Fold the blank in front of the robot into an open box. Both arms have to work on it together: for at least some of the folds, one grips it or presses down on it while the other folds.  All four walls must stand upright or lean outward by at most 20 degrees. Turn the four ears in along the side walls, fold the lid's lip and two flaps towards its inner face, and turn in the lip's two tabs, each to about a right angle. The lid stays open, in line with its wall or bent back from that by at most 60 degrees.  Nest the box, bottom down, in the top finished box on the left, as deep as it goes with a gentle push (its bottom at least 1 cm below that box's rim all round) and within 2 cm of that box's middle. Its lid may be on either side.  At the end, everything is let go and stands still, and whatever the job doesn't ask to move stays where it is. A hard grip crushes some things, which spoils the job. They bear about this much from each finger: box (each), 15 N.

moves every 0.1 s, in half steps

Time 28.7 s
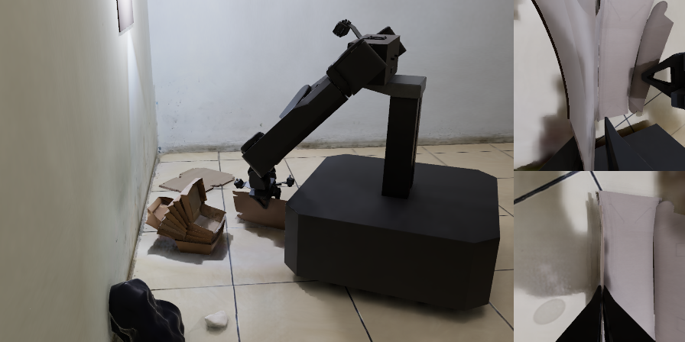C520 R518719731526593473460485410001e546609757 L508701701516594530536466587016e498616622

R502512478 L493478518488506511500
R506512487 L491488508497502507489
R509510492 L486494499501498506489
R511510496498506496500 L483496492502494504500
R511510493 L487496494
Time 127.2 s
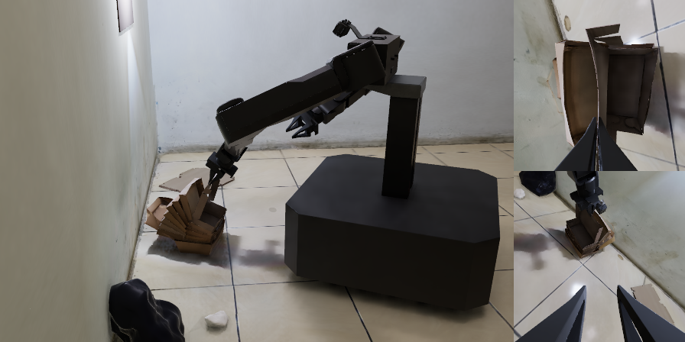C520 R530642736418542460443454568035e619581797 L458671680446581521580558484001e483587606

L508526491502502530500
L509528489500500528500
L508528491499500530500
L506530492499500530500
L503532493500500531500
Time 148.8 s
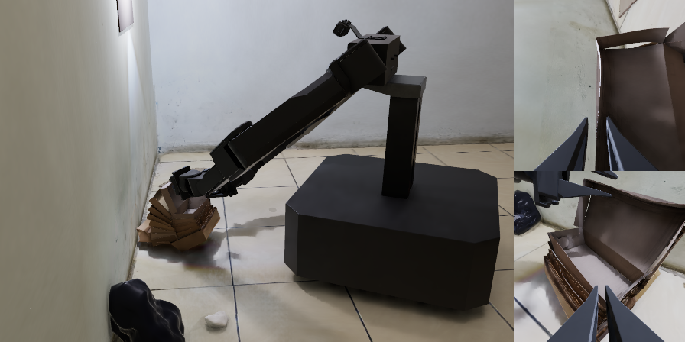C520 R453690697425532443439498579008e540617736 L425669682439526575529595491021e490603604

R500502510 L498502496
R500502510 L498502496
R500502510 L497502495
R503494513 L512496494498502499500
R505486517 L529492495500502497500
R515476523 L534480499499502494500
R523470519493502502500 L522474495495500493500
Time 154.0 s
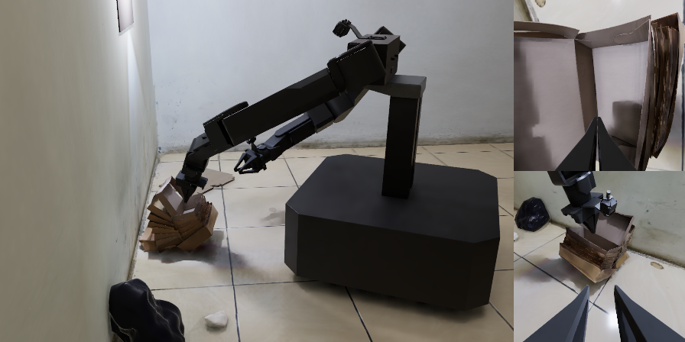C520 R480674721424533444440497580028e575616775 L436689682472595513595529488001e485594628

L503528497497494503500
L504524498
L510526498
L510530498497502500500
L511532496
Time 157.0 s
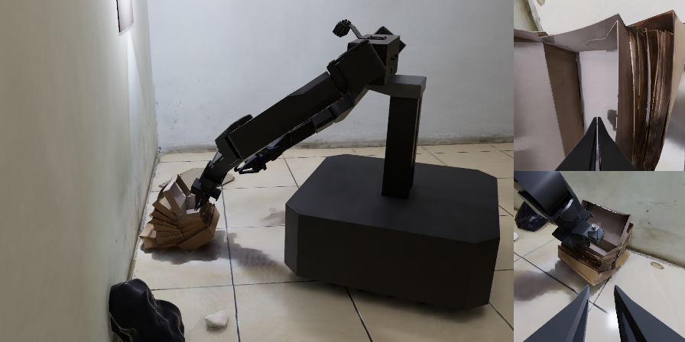C520 R480674721424533444440497580028e575616775 L444696683454588511588547492001e489603623

L526518490496500505500e511524483
L534522489497502503500
L537524489500500500500
L526520490
L522518489497502503500
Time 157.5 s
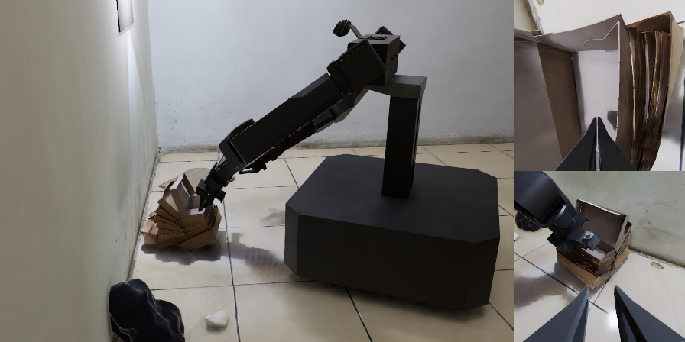C520 R480674721424533444440497580028e575616775 L448697683451586510586550492001e491606621

L524518489
L533522491497504503500
L532522490496504505500
L528522487
L527522489497502500500
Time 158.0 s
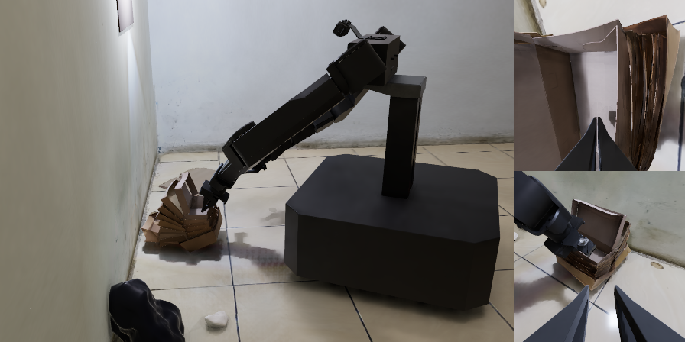C520 R480674721424533444440497580028e575616775 L450698683447584510584554492001e492608620

L526522487497502503500
L528524487496502505500
L531526487495502503500
L533524488496502505500
L532522492
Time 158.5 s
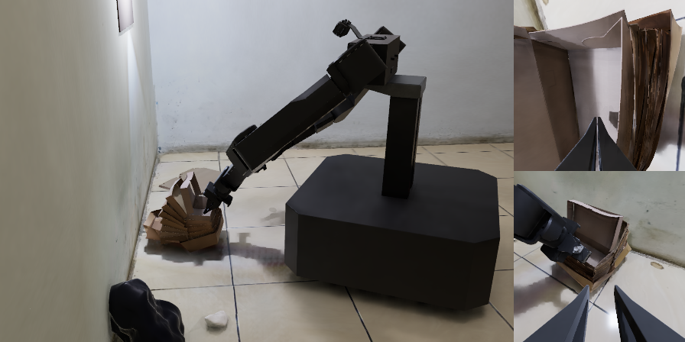C520 R480674721424533444440497580028e575616775 L453699683442581509581559493001e493610619

L533524494497504503500
L530524491496502505500
L532526492497502503500
L534526496497504503500
L532524495496504505500
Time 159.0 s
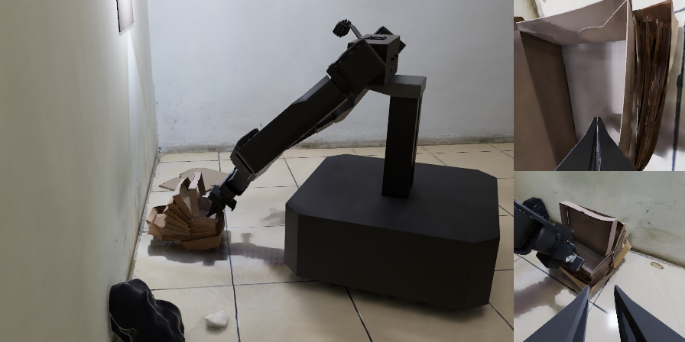C520 R480674721424533444440497580028e575616775 L455702681438578508577563493001e495613619

L531522500
L535522505497504503500
L535522508499502504500
L538526507500504503500
L536526503499504504500
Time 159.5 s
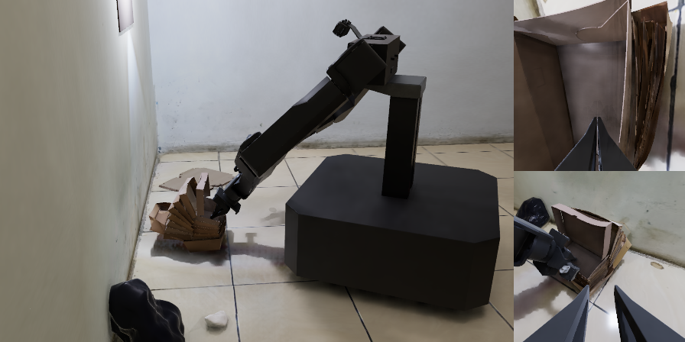C520 R480674721424533444440497580028e575616775 L459704681434574508574567493001e497616620

L528520500
L522516502
L516512503
L516512503
L516512503
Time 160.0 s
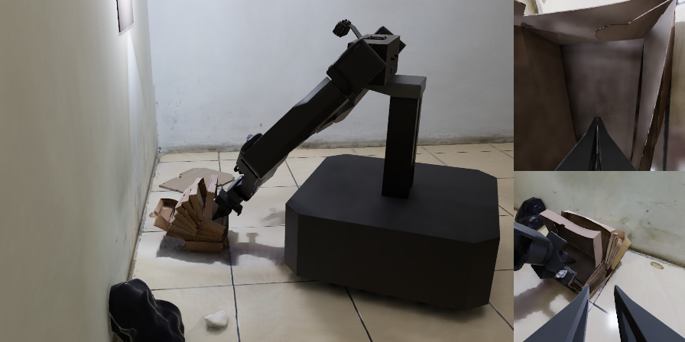C520 R480674721424533444440497580028e575616775 L460705681433574508574567493001e498617620

L516512503
L513510500
L506506499
hold
hold
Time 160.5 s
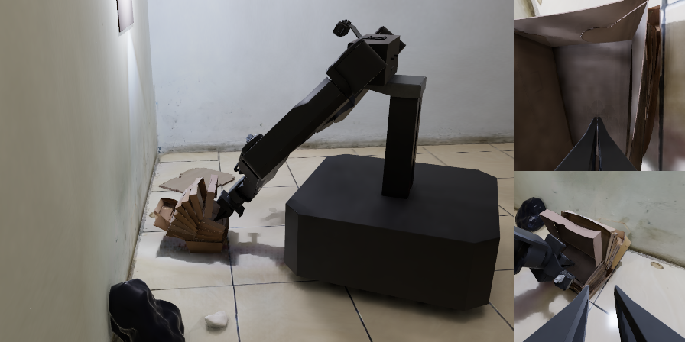C520 R480674721424533444440497580028e575616775 L461706681434574508574567491001e499618620

hold
hold
L498504496504502498500
L495506493507502498500
L488508483507500495500
L485508477507500495500
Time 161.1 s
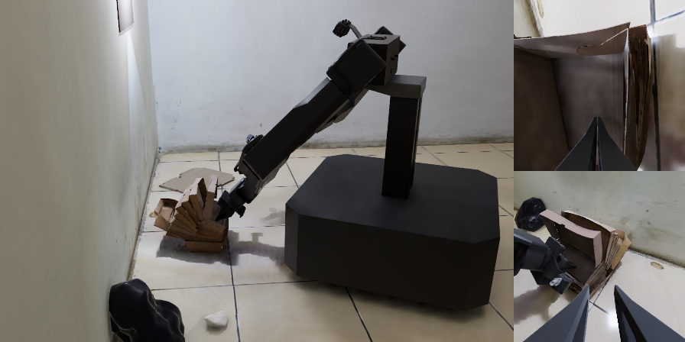C520 R480674721424533444440497580028e575616775 L462707684435575515574566491001e499618620

L475506470507496498500
L478510467504494495500
L483512471501494493500
L480508476499494494500
L479504478498494496500
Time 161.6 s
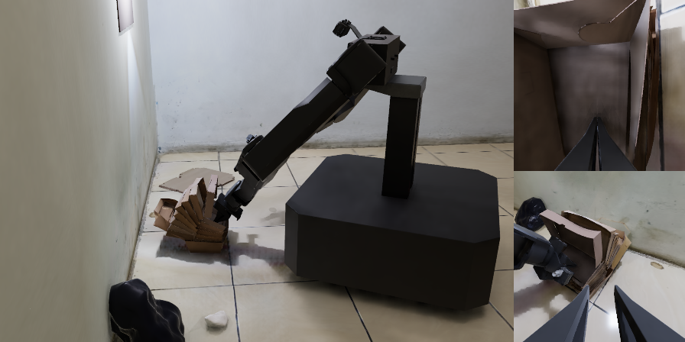C520 R480674721424533444440497580028e575616775 L460709681438577518577564494001e499618618

L500500500500500500500
L500500500
L501500496
L499500494
L501500496
L487486510503498500509
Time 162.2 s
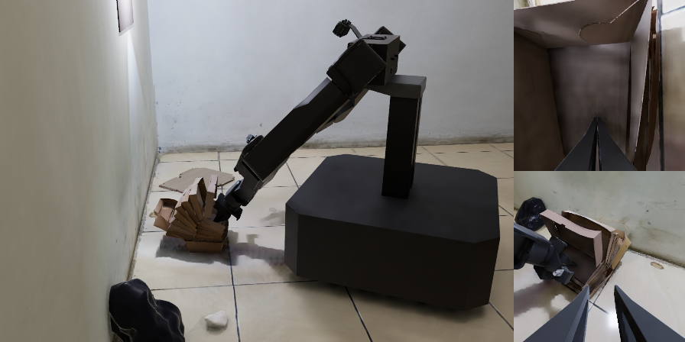C520 R480674721424533444440497580028e575616775 L460708681438576518577564494002e499618618

L474470525504496501509
L472472506497492495518
L476482488492488491514
L472482477492486494508
L477486484495490496500
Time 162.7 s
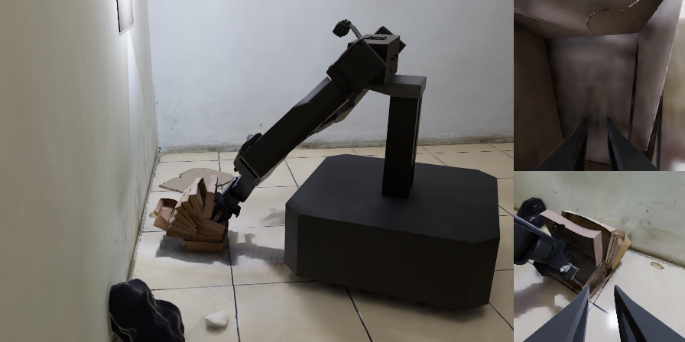C520 R480674721424533444440497580028e575616775 L460708680442581509581559495021e497616619

L472484490499494494513
L466482488502496491513
L463482485503496490520
L465486480502496488514
L471490482502496488518
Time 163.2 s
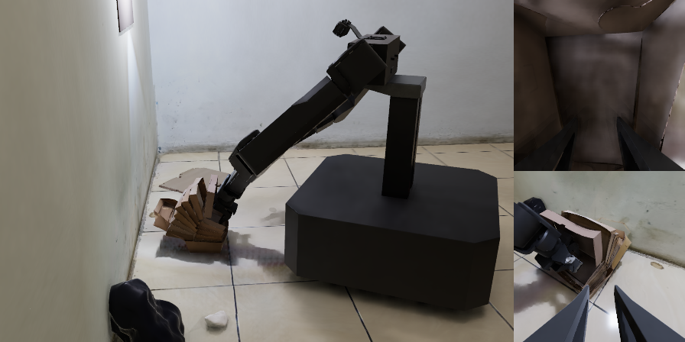C520 R480674721424533444440497580028e575616775 L458707680452587510587549494046e495613618

L479496481502496488512
L484498485500496490513
L486500486501498493511
L487500487501498496508
L487500487500496497505
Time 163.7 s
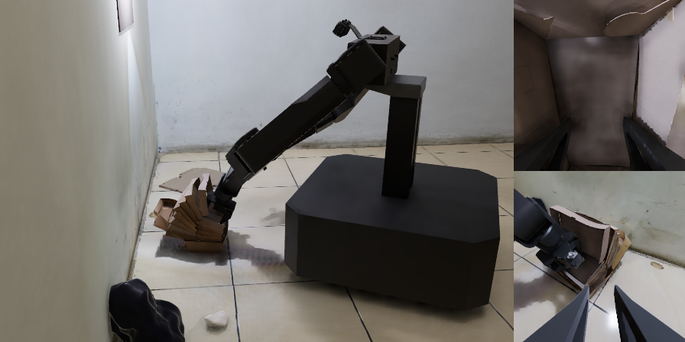C520 R480674721424533444440497580028e575616775 L458707680458590512590543494058e494612618

L487498487
L487498487
L487498487
L487498487
L487498487
L487498487
L487498487
L487498487
L481496485
L477496481499498502500
L472494480
L472496477497500503500
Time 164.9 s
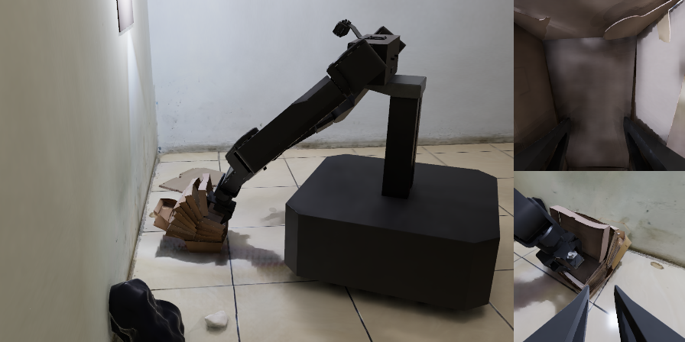C520 R480674721424533444440497580028e575616775 L459708680459590513591542493059e494612618

L469496475496504502500
L467496474496504502500
L464496471496504505500
L463494473496504505500
L461494469495504503500
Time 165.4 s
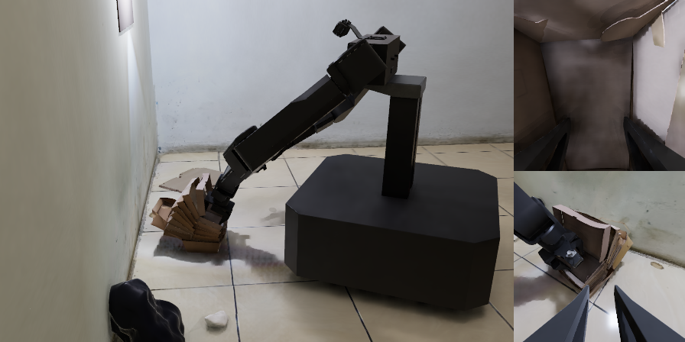C520 R480674721424533444440497580028e575616775 L457708680461591516590541486060e493610619

L461494469496504505500
L460494470496504505500
L469496472497502503500
L473496476499502502500
L476496478
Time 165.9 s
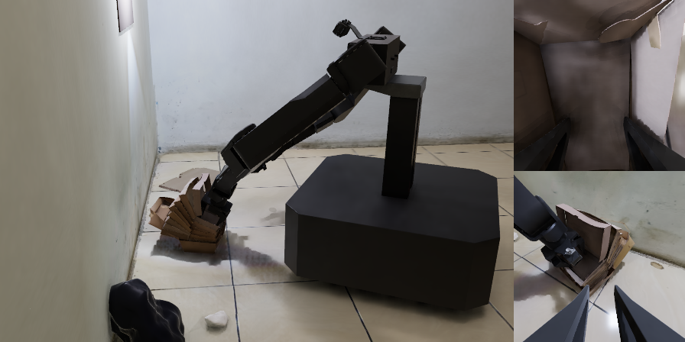C520 R480674721424533444440497580028e575616775 L456708680463591520589541481060e492609619

L476496476
L476496476496496505500
L476496476496496505500
L478496477
L478496477
L478496477
L479496478
L479496478496496502508
L478496477496496502508
L476494478497496503511
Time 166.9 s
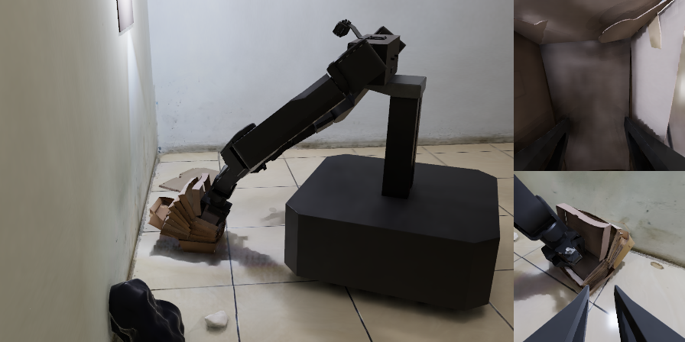C520 R480674721424533444440497580028e575616775 L455708680463591520589541481062e492609619

L478494480497496503510
L479496481497496503509
L481496479497496503508
L481498479497498503508
L481498479496498502507
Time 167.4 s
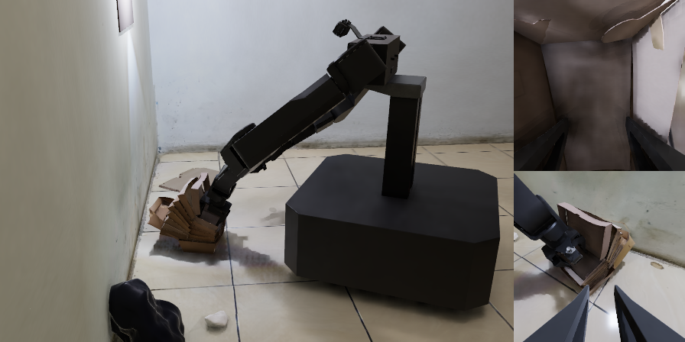C520 R480674721424533444440497580028e575616775 L455707680462591520589541481065e492609619

L481498479496496502507
L482496481497496503507
L484498482499496502506
L484498482499496502506
L484498482499496502506
L484498482497496500506
L490496487499498502478
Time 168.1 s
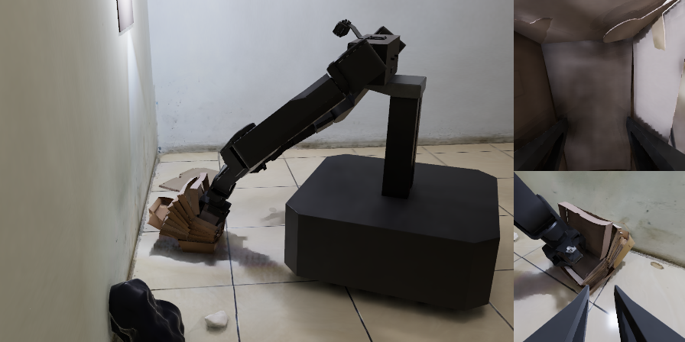C520 R480674721424533444440497580028e575616775 L454707679462591519589541481063e492608619

L497496495500500500478
L503496497501500498463
L507494503503502497479
L523500503501504496480
L534504502501504496492
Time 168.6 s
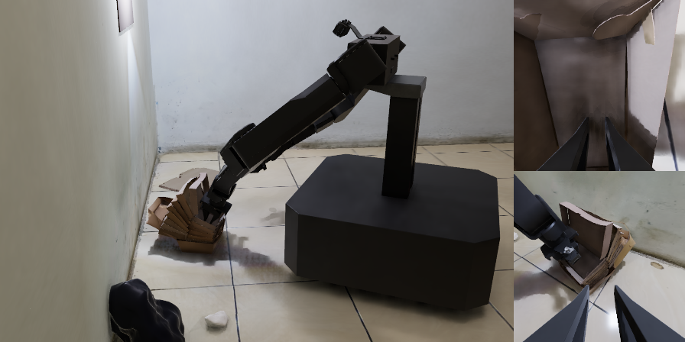C520 R480674721424533444440497580028e575616775 L456708679463591519589540479015e492609618

L539508503502504494495
L530508498503504505500
L514506496503502518500
L511502496504502521500
L510500500502502520500
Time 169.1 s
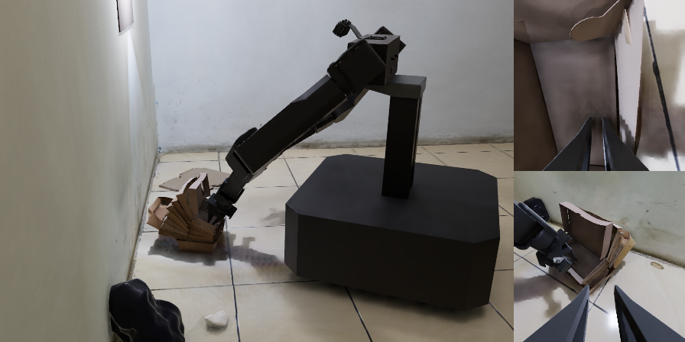C520 R480674721424533444440497580028e575616775 L458708678451585521582552479012e494611615

L495486503505500519500
L477476507506498521500
L485484503504498511500
L498496499
hold
